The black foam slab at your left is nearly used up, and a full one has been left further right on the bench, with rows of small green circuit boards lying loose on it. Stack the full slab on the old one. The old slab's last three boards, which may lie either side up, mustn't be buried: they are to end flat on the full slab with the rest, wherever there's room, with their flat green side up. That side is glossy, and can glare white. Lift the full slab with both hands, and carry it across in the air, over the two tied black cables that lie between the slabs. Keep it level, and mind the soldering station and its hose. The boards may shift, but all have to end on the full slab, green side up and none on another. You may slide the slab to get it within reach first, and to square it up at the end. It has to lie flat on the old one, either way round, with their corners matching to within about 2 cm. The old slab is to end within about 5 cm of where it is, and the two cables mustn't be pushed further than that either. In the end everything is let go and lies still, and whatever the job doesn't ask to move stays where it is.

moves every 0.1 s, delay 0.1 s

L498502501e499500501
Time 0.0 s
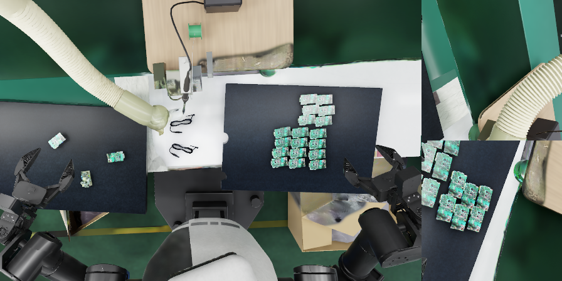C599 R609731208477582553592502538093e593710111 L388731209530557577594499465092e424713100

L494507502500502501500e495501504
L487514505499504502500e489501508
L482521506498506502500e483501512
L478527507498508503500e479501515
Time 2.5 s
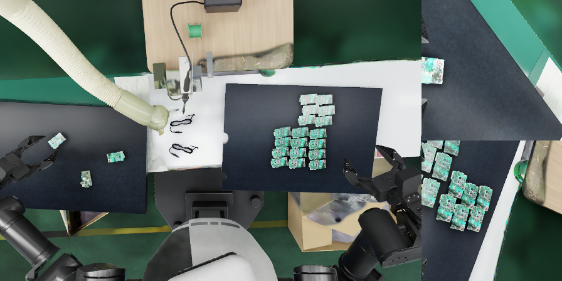C599 R609731208477582553592502538093e593710111 L362774206549576542564501423057e394707124

L500513502499504500500
L502511503
L503513503
L505514503
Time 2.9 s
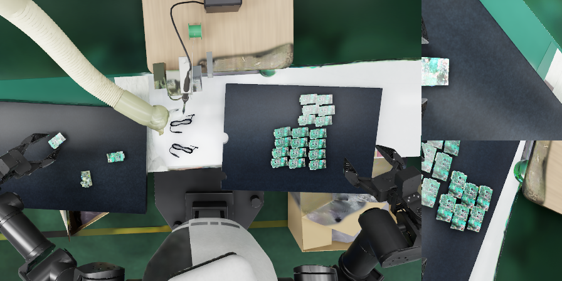C599 R609731208477582553592502538093e593710111 L363779207551577539560500420056e391705128

L505514503e497498504
L504509502e497497502
L501505498499500500460
L500501499500500500460
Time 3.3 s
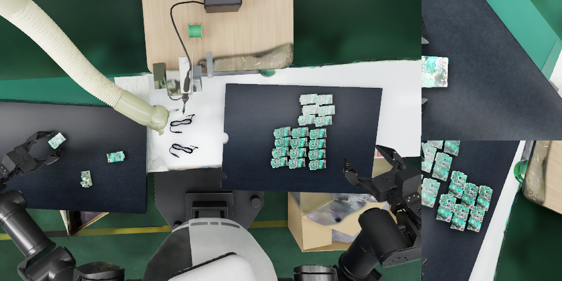C599 R609731208477582553592502538093e593710111 L364784208551577539560500420052e390705130

L500501500500500500460
L500500500500500500470
L500500500500500500470
L500500500500500500470
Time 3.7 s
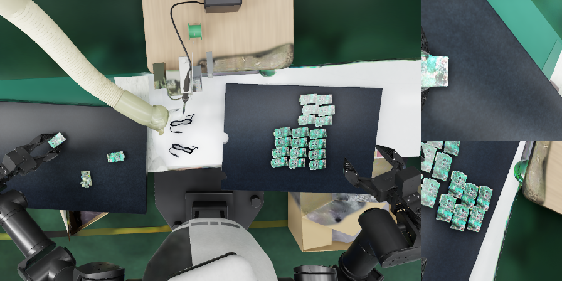C599 R609731208477582553592502538093e593710111 L364784208551577539560500420031e390705130

L500494500
L500488500
L500484501
L500484501
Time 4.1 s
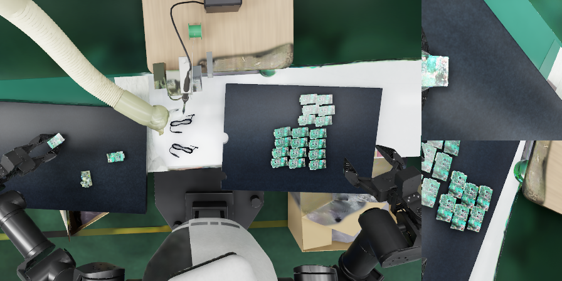C599 R609731208477582553592502538093e593710111 L364781208551577538560500420031e390704128

L500484500
L499484500
L499484501e495492490
L500484501e494491490
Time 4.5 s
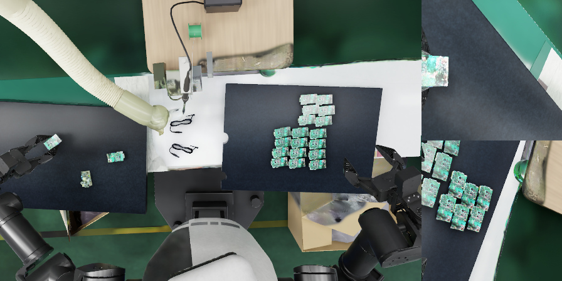C599 R609731208477582553592502538093e593710111 L364775208551577539560500420031e390703125

L500492499
L500497499
hold
L499498501
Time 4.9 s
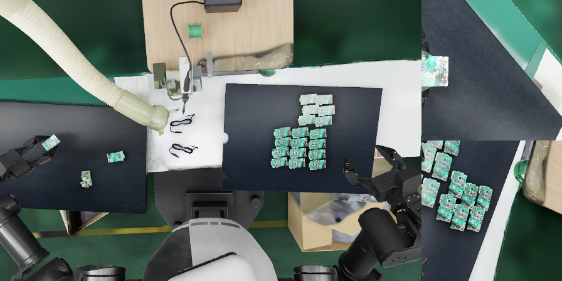C599 R609731208477582553592502538093e593710111 L364772208551577538560500420031e389701123

L499498501
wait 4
L505500503501500499490e501500499
L519500510503501498490e502500494
L540503516505501496490e503499488
L564505517505502493490e504498482
L587507511504502488490e505496477
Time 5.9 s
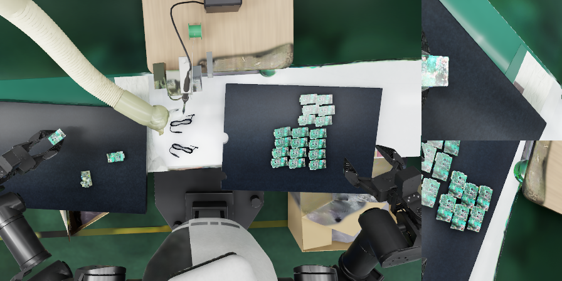C599 R609731208477582553592502538093e593710111 L377771215555571545561503421031e390701119

L606506504503501484490e506495475
L618505490499500480490e507493472
L624500477496499477490e507491472
L620494467492497476490e507489473
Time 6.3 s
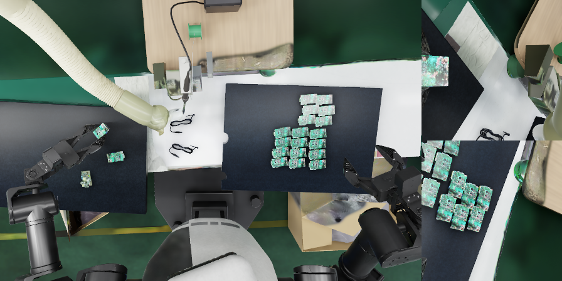C599 R609731208477582553592502538093e593710111 L415771217568555548562492422031e392699110

L610490460489496477490e506489474
L593487460488496480490e506489478
L570487465490497485490e504491483
L543490477493499491490e503494489
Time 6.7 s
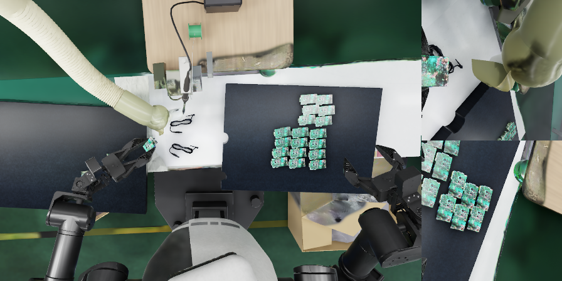C599 R609731208477582553592502538093e593710111 L458766203579538547560461430031e394695101

L519496489497500496490e501497495
L505500497
L501501498
L500502498
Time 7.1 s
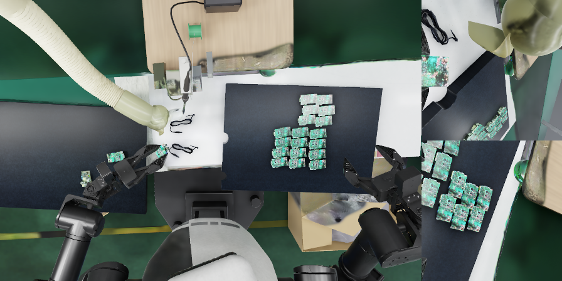C599 R609731208477582553592502538093e593710111 L462764201581536547559457431031e394694099

L500502498
L500502499
L500502499
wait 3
L503501500e501501501
L513504502498501500490e503507504
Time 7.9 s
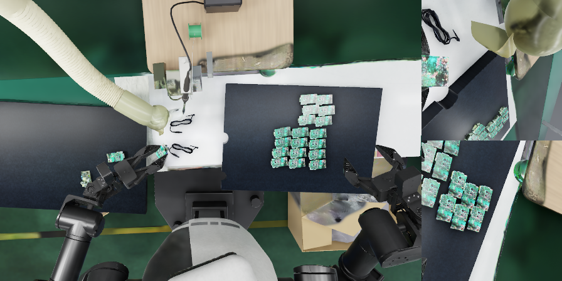C599 R609731208477582553592502538093e593710111 L462765200581536546559457431031e394694100

L527507505497502500490e507515510
L542507508497503499490e510523515
L554508509497506499490e514528522
L564507509497508500490e516532529
